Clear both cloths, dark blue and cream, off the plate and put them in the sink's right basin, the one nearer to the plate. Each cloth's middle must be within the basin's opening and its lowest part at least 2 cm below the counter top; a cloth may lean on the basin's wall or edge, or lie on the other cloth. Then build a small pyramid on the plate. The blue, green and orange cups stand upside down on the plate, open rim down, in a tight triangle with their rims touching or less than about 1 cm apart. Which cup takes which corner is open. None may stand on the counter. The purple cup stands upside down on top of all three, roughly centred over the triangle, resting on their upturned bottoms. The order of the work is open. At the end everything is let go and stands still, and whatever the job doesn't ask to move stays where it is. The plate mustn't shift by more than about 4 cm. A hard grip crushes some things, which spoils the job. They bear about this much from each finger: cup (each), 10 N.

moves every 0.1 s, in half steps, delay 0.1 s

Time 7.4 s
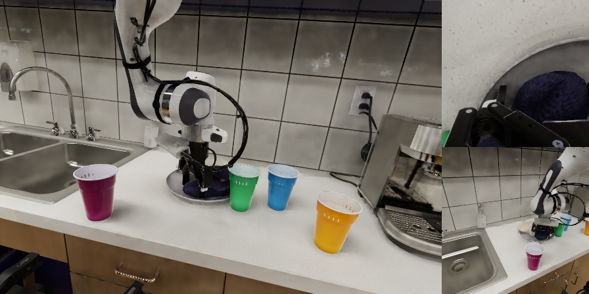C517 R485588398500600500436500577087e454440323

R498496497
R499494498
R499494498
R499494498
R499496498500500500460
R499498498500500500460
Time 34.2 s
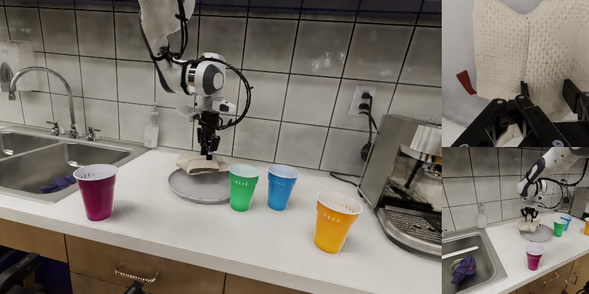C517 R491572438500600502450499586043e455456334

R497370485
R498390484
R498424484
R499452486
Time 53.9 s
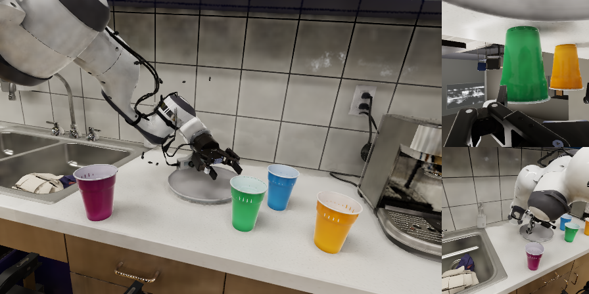C517 R512566388555533424581502559087e427488347

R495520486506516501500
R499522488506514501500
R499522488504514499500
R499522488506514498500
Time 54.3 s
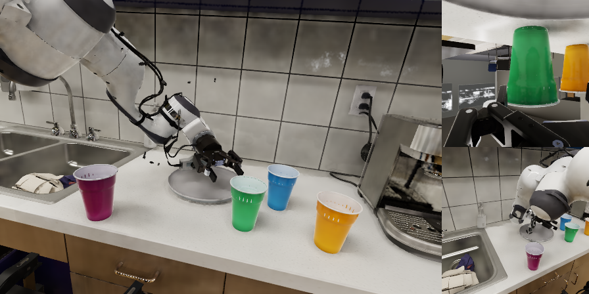C517 R513567385550534420584502554087e429488347

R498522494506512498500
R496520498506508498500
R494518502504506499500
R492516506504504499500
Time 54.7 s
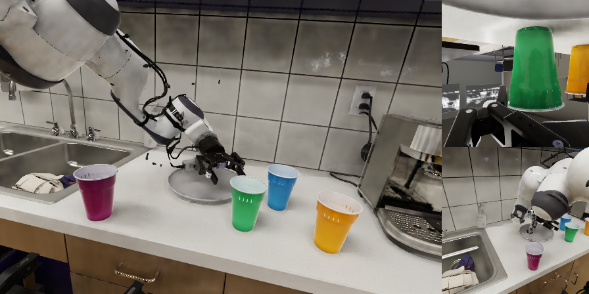C517 R513568383547534419586502550087e431489347

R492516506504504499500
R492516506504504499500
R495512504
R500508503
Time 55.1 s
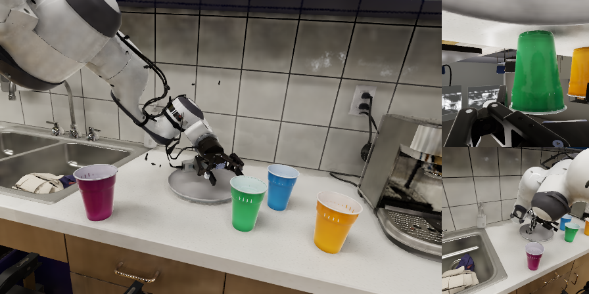C517 R512569384546536418587501549087e431490347

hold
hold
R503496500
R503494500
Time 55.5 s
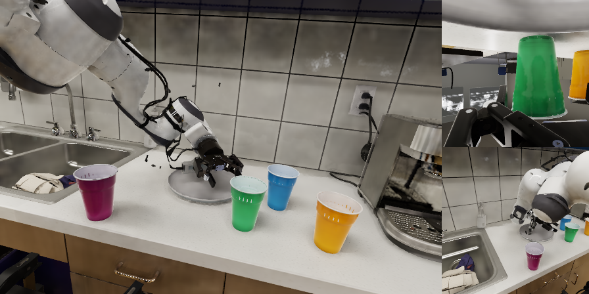C517 R512570384545536418587501549087e432491348

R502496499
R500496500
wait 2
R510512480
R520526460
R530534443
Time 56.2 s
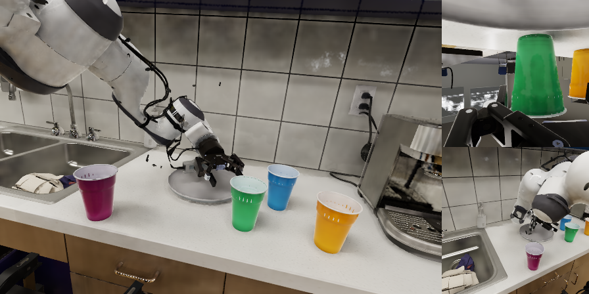C517 R513570384545536418588500548087e432491348

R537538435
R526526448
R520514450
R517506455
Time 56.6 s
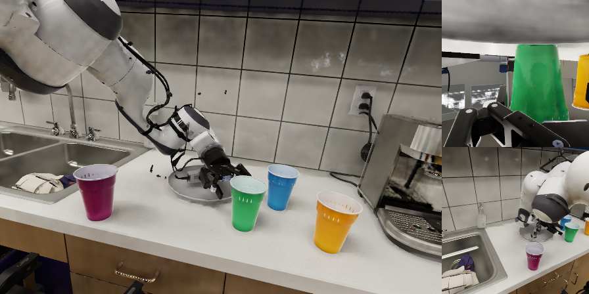C517 R518575377544534417588501548087e432491348

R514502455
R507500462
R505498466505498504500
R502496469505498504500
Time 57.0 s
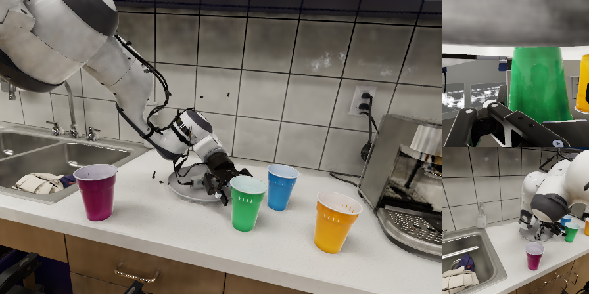C517 R521576372545533417588500548087e430490347

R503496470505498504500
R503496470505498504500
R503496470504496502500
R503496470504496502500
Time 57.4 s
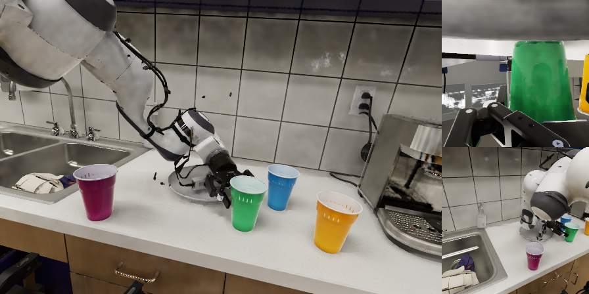C517 R523576369545534417588500547087e429488347

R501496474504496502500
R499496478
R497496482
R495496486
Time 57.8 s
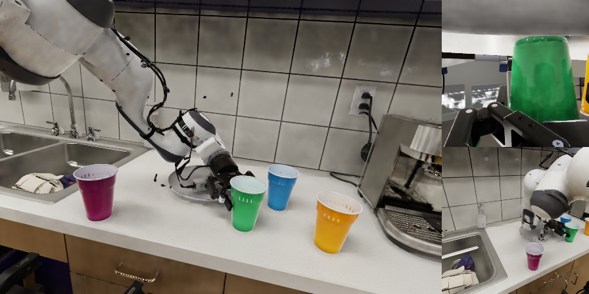C517 R524576367545534417588500547087e429487347

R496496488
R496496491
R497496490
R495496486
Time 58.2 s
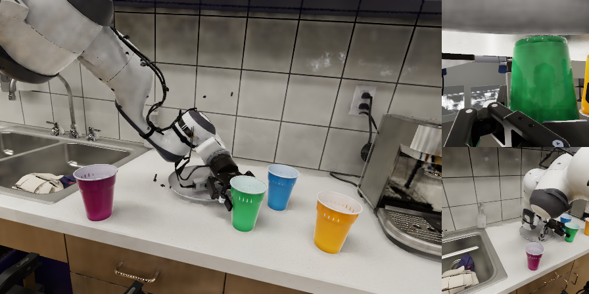C517 R524576367545534418588500548087e428487347

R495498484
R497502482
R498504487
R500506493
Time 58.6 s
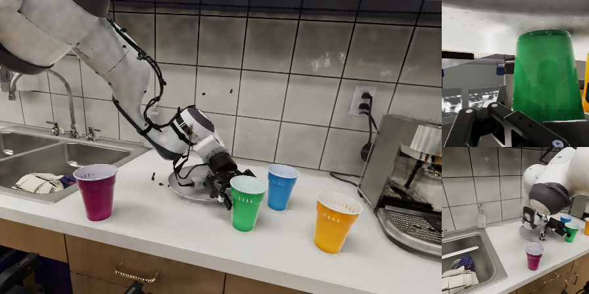C517 R523575366546536419587500549087e427483346

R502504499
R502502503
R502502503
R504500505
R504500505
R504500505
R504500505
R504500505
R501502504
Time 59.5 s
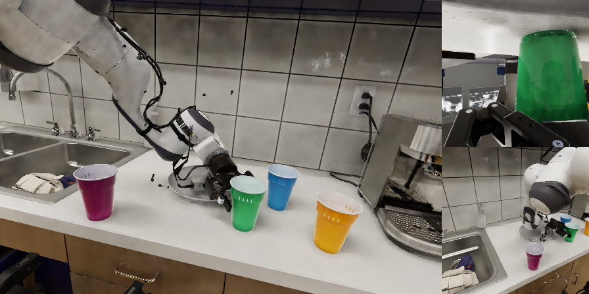C517 R523576365546536419587500549087e427483346

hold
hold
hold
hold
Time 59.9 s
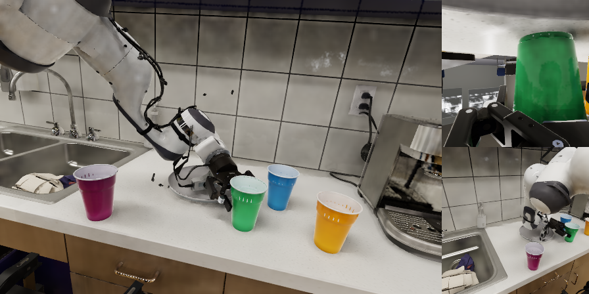C517 R523576365546536419587500549087e428483346

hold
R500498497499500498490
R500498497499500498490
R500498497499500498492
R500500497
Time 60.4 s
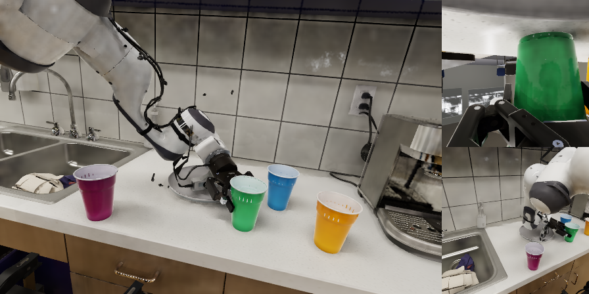C517 R523576365546536419587500549076e428483346

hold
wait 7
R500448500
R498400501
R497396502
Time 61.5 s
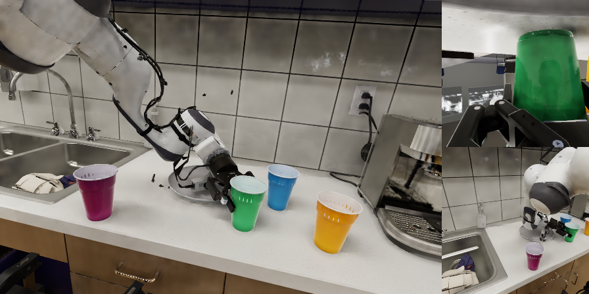C517 R523575365546535419587499549076e427483346

R492410499503502508500
R487444509499486508500
R488472521495470506500
R486490548492460503500
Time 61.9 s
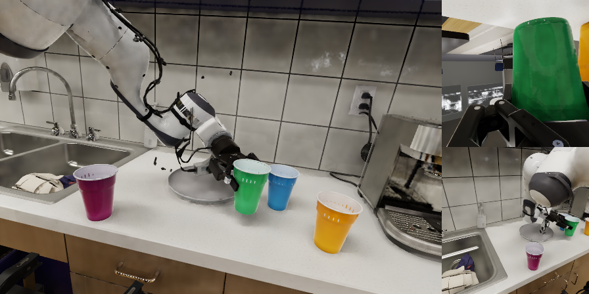C517 R524561368549533420586497551076e425477345

R484502569492458503500
R485504578492460503500
R494506586494464502500
R499508593494466502500
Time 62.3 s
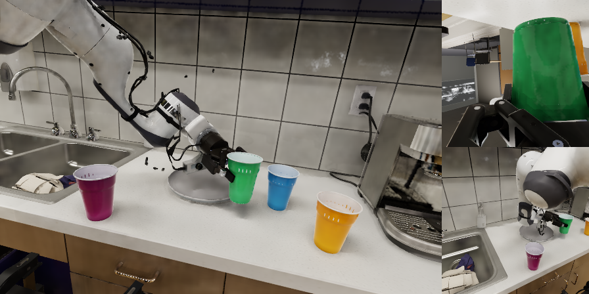C517 R521560378564529429575498566076e419476344

R503510602494468502500
R505512581494474502500
R505512584494474502500
R503512592494474502500
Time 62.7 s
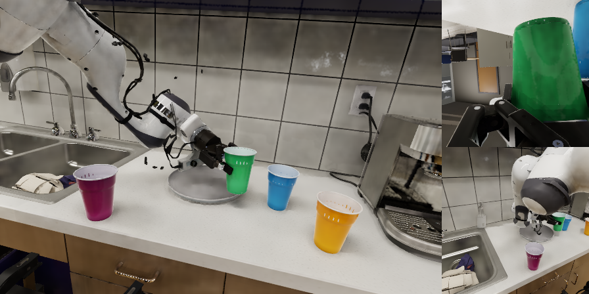C517 R520559388573527437566498575076e417479344

R502512603494470502500
R501512586494476502500
R502514588494474502500
R505514591494472502500
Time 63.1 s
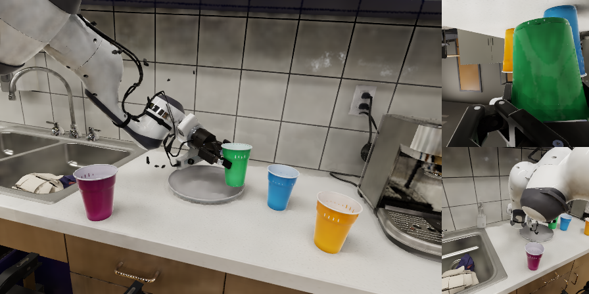C517 R519559401581524446556498583076e416484345

R504512594494472502500
R504512586496474501500
R505512578496478501500
R507510567494482502500
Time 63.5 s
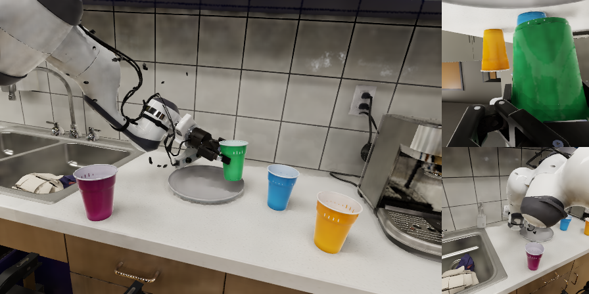C517 R518560412587522455546498589076e416489345

R508510558494484502500
R511508552495486504500
R509508546495488504500
R509508543495488504500
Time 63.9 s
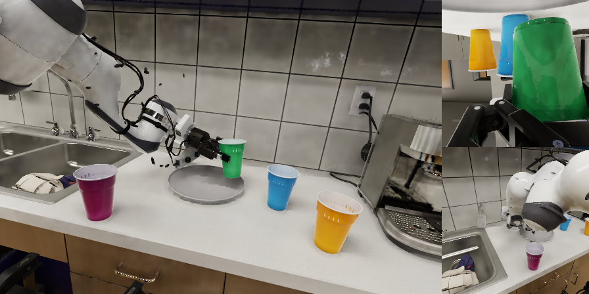C517 R517560418589520460541498591076e417492346

R508506541495488504500
R507506540495488504500
R508506538497490502500
R509508533498490504500
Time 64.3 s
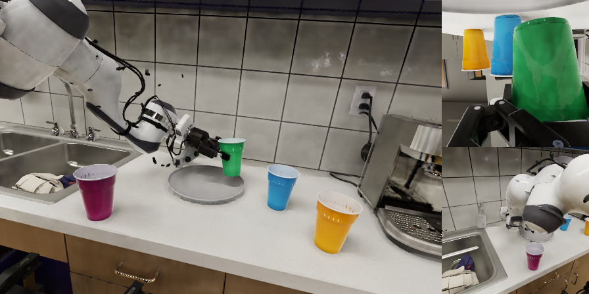C517 R517560421590520462539498592076e418493346

R510506527496492505500
R511506522495494504500
R510506520495494504500
R509506518495494504500
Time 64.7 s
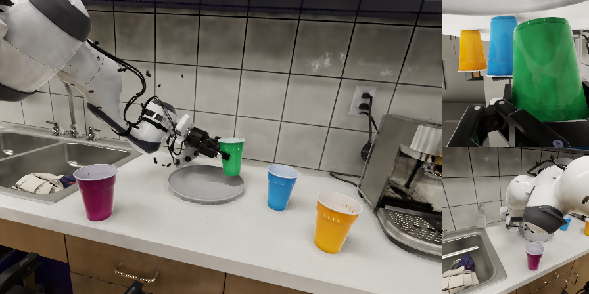C517 R517561422591520463538498593076e419494346

R507504517495494504500
R506504515498494504500
R506502511
R505500506
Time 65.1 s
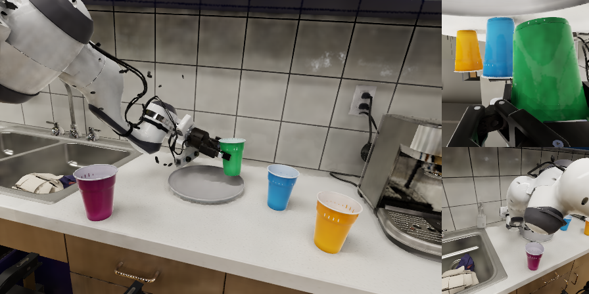C517 R518561424591520465536500593076e420495346

hold
hold
hold
hold
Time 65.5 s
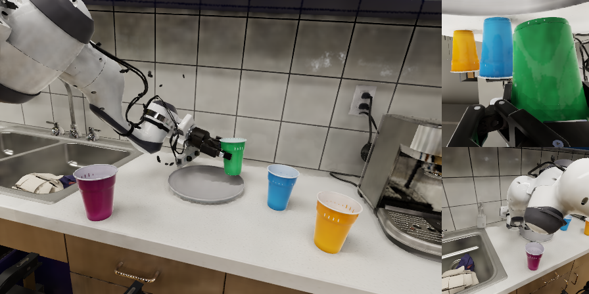C517 R518561425592521466535500594076e420495346

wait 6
R498502497459492515500
R498502497418482531500
R498500497385476543500
R498500497372472549500
R496498498368474553500
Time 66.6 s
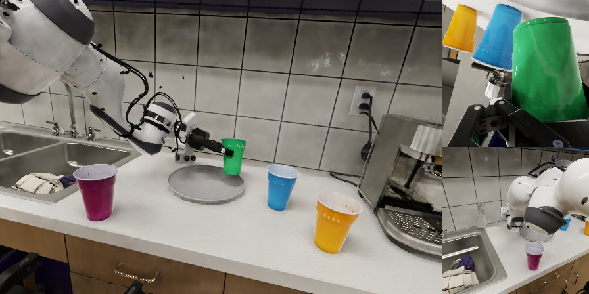C517 R519562425592519467523542588076e421495346

R493492498364474555500
R490486497363474554500
R489484496362474555500
R488486494362474555500
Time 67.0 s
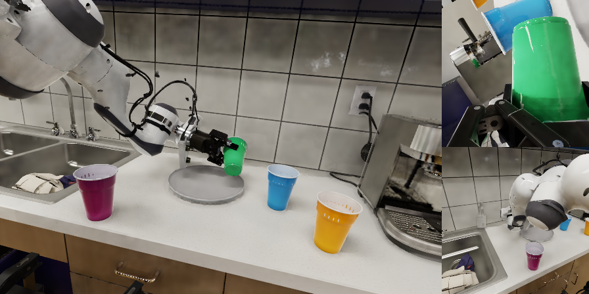C517 R520563425592519467499588548076e423494347

R488488494362474555500
R488488497363474554500
R488488497363474554500
R488488497363474554500
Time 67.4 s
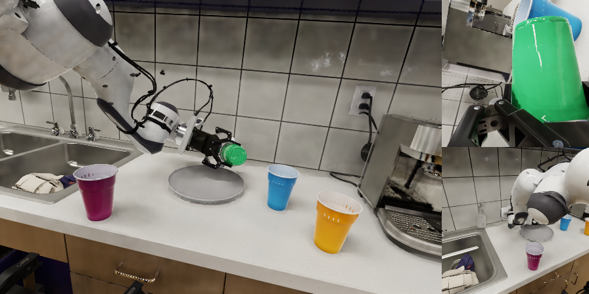C517 R520563425592520467469589467076e427491347

R488488497363474554500
R488488497363472554500
R486488498363472554500
R483504500406482537500
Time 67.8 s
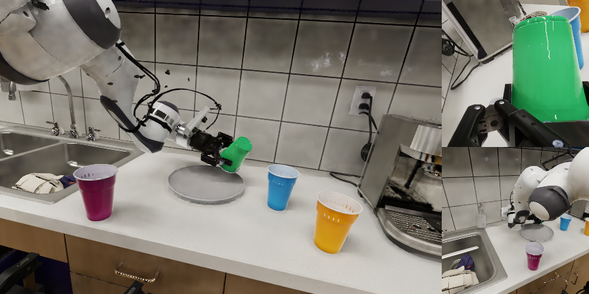C517 R520563425592520466461534415076e429490347

R478522501447490522500
R477534502477496509500
R478538504490498503500
R480534507494500499500
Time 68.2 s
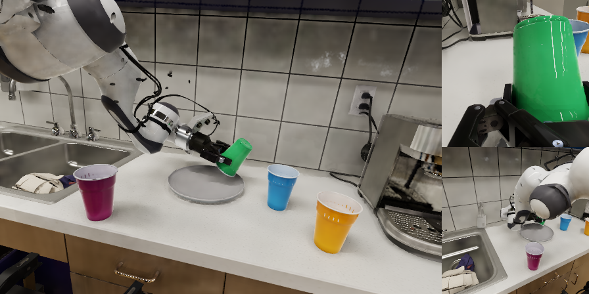C517 R519566425591522466464502407076e431490347

R482528509
R480522510
R480518510
R480512507
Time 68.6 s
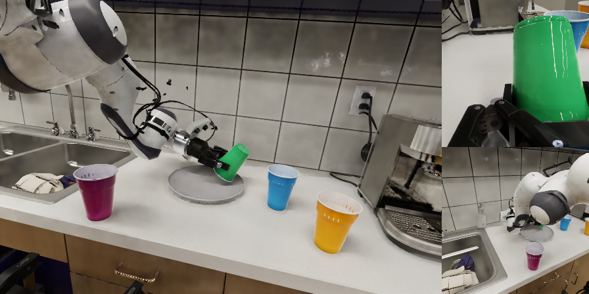C517 R517571425592521466465500406076e431495348

R479510508
R476508508
R472508509
R475508506
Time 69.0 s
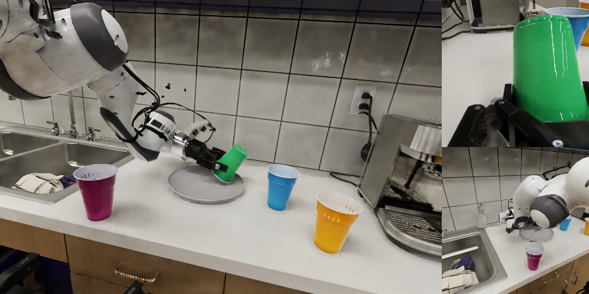C517 R516573426592521466466500406076e431498348

R478506504
R483504500
R484504499
R486504498
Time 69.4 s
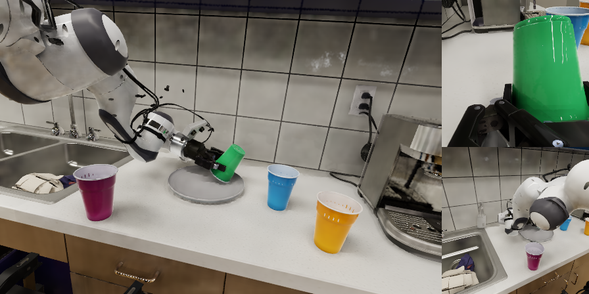C517 R514573427592520466466500406076e431500348

R487504499
R493502500
R496502501
hold
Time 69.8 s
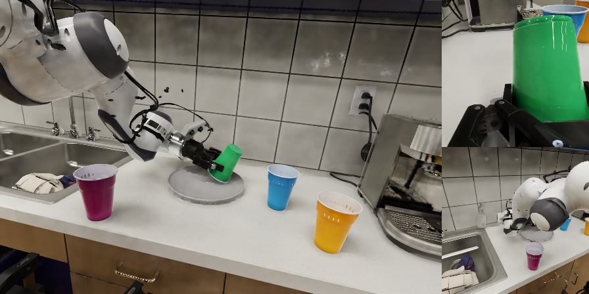C517 R513573427591521465464500407076e431500348

hold
R491506504502500509510
R482510506505500516510
R479512508508500521508
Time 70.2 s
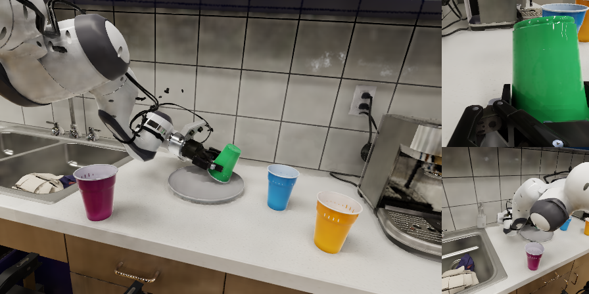C517 R513574427591521465464500407079e432501348

R483506507507498517500
R484502509507498517500
R485502506507498520500
R484506505508498521500
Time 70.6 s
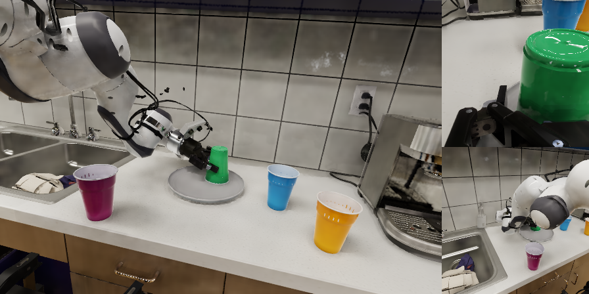C517 R510576428589529465463500407087e432499348

R481506501507498522500
R482506499507498520500
R485502496503498515500
R490502493503498510500
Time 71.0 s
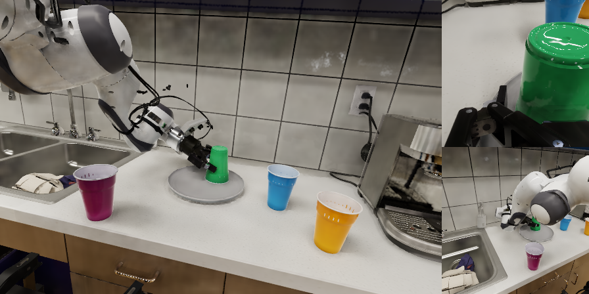C517 R508577430586537466463500407087e433497348

R491502492502498509500
R493502490500498507500
R494502492502496506500
R494500492502496506500
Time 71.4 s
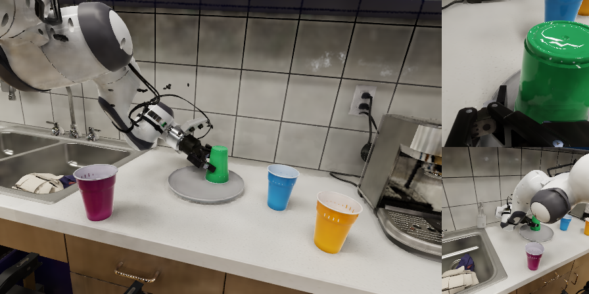C517 R507577430586538466463500407087e433496348

R495498486
R499502478
R500510473
R504518472494502499500
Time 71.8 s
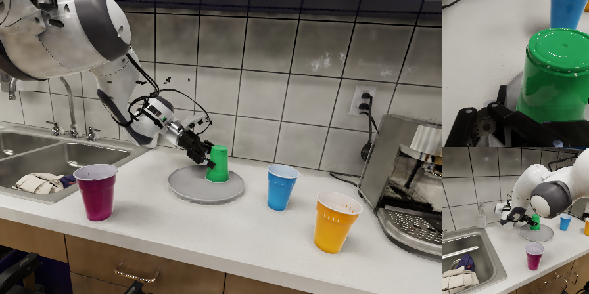C517 R506574432585542469465501406087e432491348

R507520475496502498500
R507516485
R506506495
R504498505
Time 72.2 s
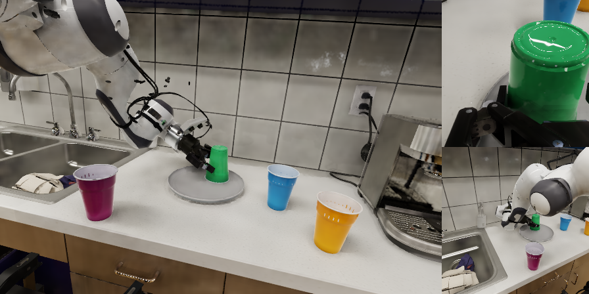C517 R506577428585542467464499407087e432489347

R503494508
R503494508
R476456515
R452418523
R431382521
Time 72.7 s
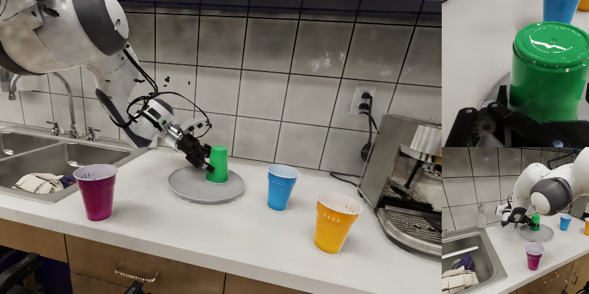C517 R505576429585542468465500406087e431488347

R421360511498500501500
R424354491499494513500
R433356473501486524500
R450360440499480533500
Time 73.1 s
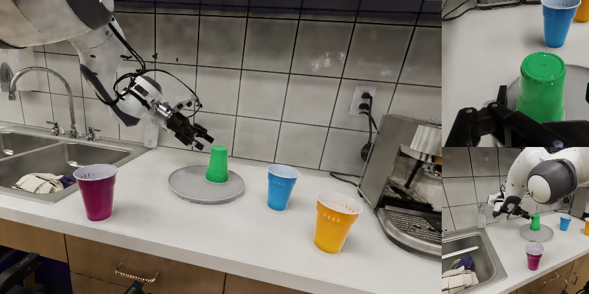C517 R494556435585544472467504406087e426476344

R463366416501474539500
R484394395498472534500
R499422381497470527500
R507448375495470521500
